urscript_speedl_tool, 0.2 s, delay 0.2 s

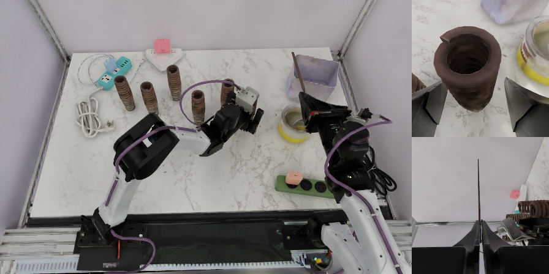R 259 636 483, -8 0 100, 0 100 -1, 3. L 143 848 586, 60 23 77, 79 1 -62, 76. Camera 936, -1 87 49, 100 1 0

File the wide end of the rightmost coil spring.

speedl(in_tool([0.000, 0.000, 0.000, 0.00, 0.00, 0.00]), a=5) # right
rq_move(255) # right
speedl(in_tool([-0.005, -0.001, 0.001, 0.00, 0.00, 0.02]), a=5) # left
rq_move(247) # left
